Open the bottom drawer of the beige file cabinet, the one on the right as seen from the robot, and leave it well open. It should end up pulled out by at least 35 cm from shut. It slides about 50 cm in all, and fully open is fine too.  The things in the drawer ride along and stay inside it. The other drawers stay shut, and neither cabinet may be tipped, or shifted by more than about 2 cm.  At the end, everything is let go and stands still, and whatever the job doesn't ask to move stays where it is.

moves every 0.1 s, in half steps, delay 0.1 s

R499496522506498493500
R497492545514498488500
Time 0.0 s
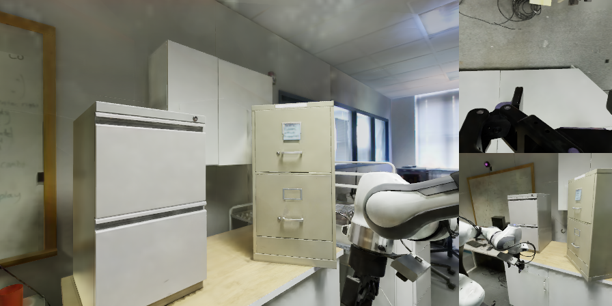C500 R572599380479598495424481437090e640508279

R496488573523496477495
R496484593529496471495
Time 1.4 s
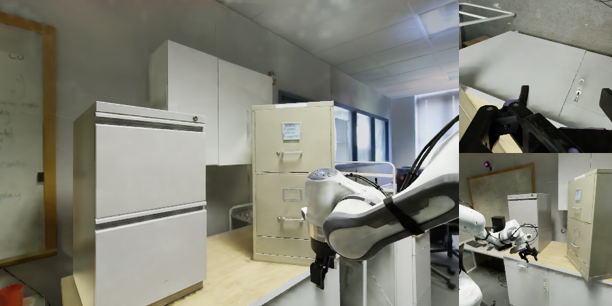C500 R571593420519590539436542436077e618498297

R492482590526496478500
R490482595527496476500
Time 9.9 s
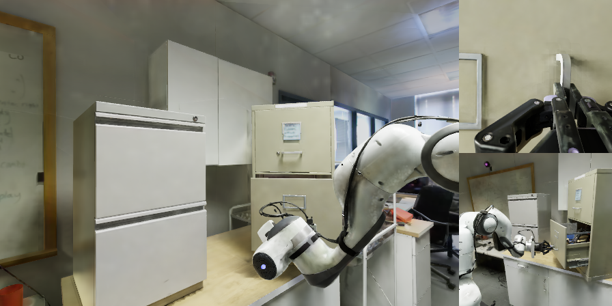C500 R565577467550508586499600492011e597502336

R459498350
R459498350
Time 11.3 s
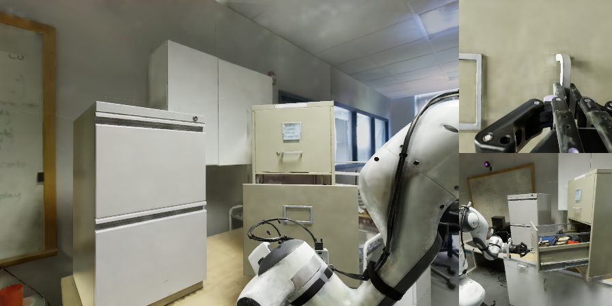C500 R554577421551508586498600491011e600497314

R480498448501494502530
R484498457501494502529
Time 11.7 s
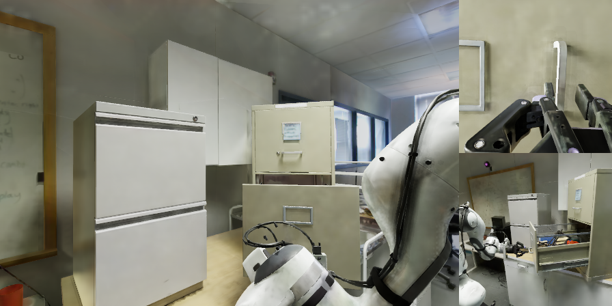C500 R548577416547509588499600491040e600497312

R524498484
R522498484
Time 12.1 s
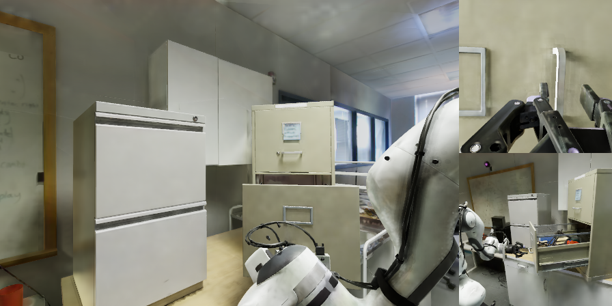C500 R551577415548509587498600491041e602497311

R500500496
hold
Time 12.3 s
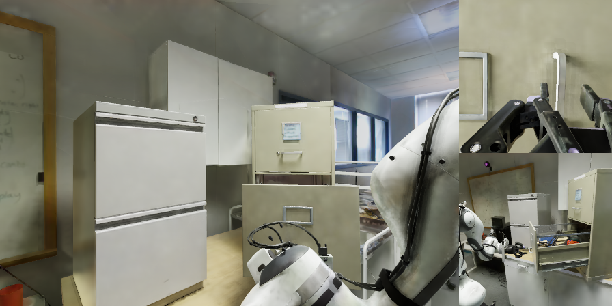C500 R552576414548508587498600492041e602497310

R496502502
R496502502
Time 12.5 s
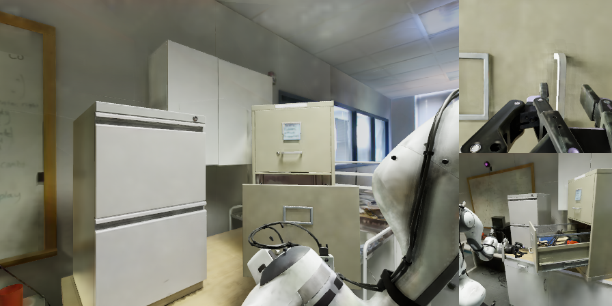C500 R552576414548508587498600492041e602497309

R488502486500500500513
R479500472500500500513
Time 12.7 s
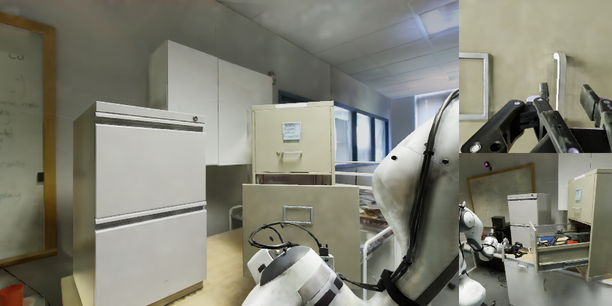C500 R551576414548508587498600492044e602497309

R476498463500500500510
R479494465
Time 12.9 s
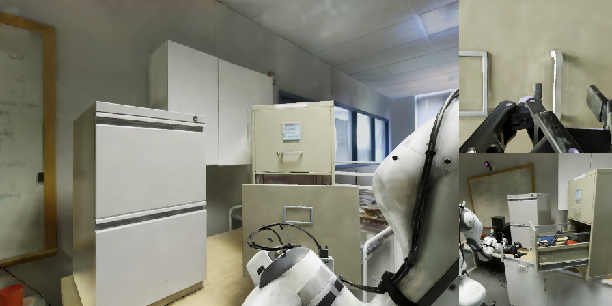C500 R550577411547509588497600491054e602497309

R482490473
R487488479
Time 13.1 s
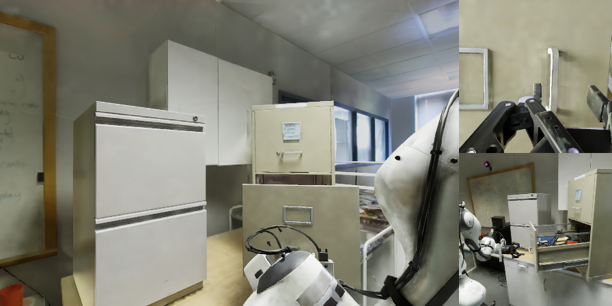C500 R548577408547509588497600491054e602497309

R489488483
R489490483
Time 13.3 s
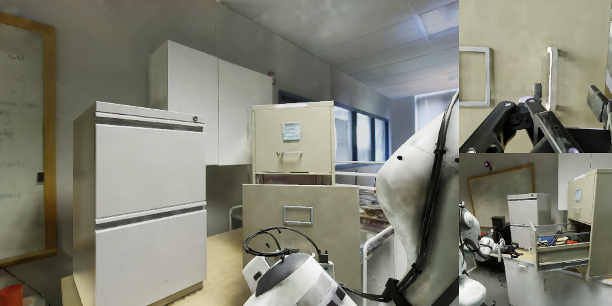C500 R547577406547509588497600491054e602497308

R487490484
R487490484
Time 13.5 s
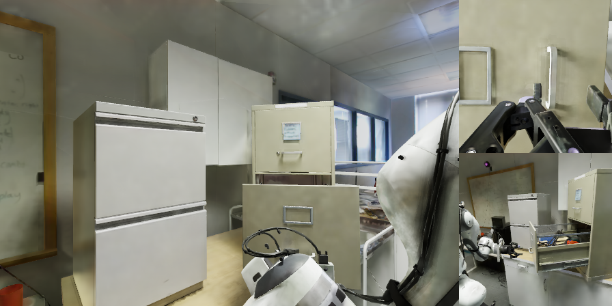C500 R547577405547509588497600491054e602497308

R488490486
R490492491
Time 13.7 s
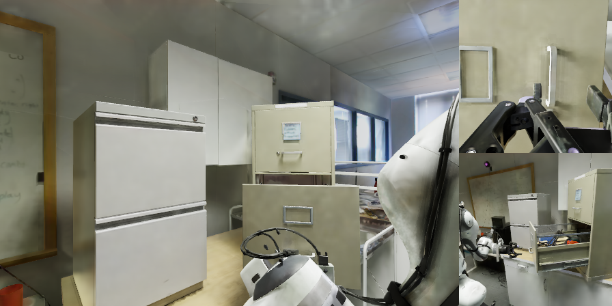C500 R546577404547509588497600491054e602497308

R494492496
R496494502
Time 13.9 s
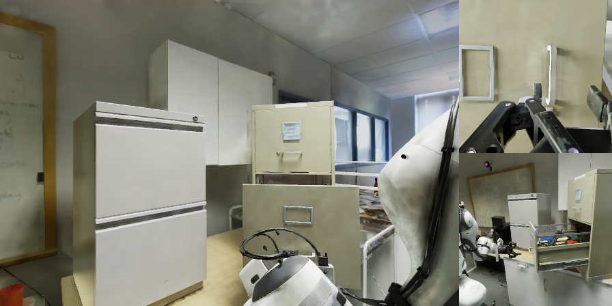C500 R546576403546509588497600491054e602497307

R496494502
R496494502
R496494502
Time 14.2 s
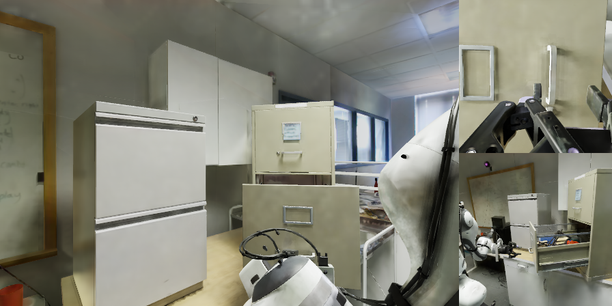C500 R546576403547509588497600491054e602497307

R494496502
R494500502
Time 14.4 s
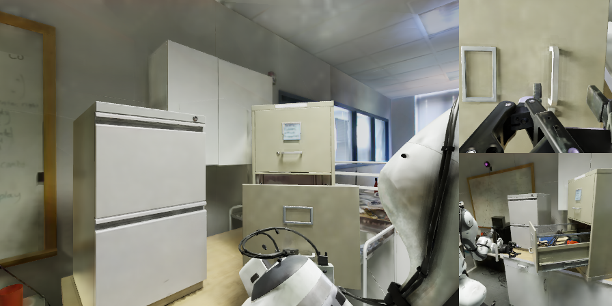C500 R546575403547508588497600492054e602497308

R494502502
R496504502
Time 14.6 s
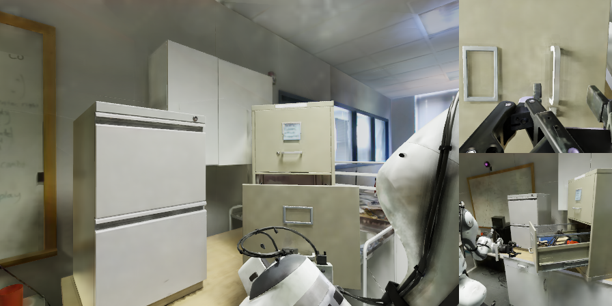C500 R545575403548508587497600492054e601497308

hold
hold
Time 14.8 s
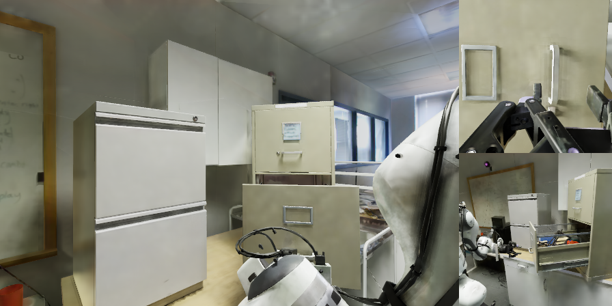C500 R545576403548508587497600492054e601497309

hold
hold
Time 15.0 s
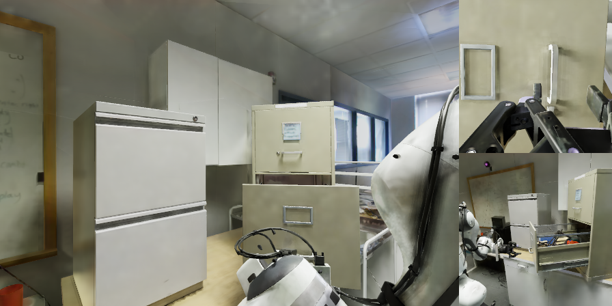C500 R545576403548509587497600492054e601497309

hold
hold
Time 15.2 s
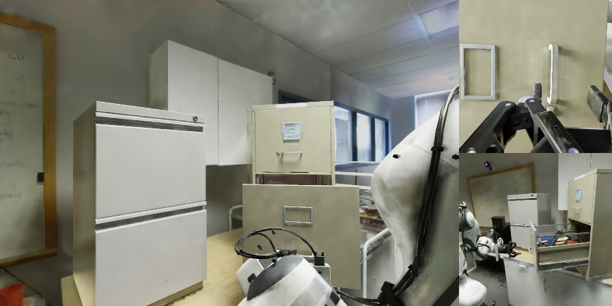C500 R545576403548509587497600492054e601497309

hold
hold
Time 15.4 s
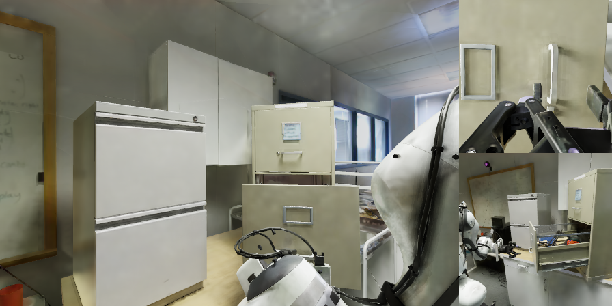C500 R545576403548509587498600492054e601497309

hold
hold
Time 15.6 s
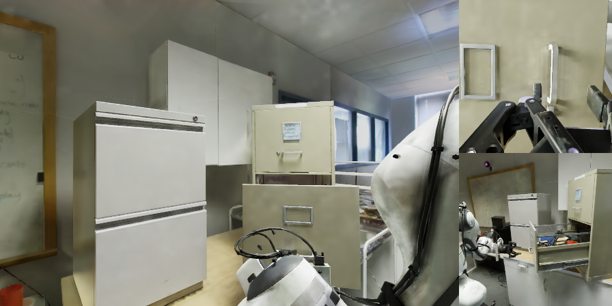C500 R545576403548509587498600492054e601497309

hold
hold
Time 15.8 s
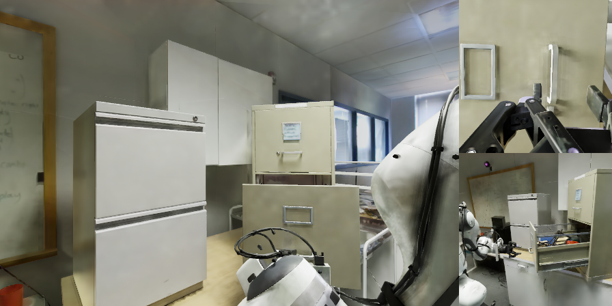C500 R545576403548509587498600492054e601497309

hold
hold
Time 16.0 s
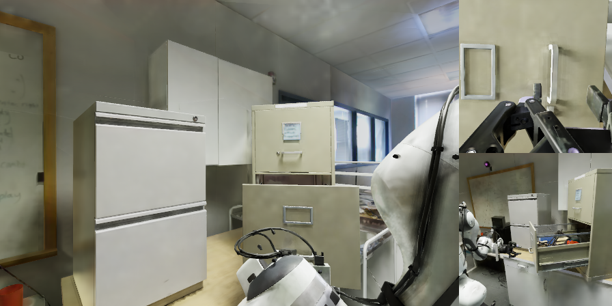C500 R545576403548509587498600491054e601497309

hold
hold
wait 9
done
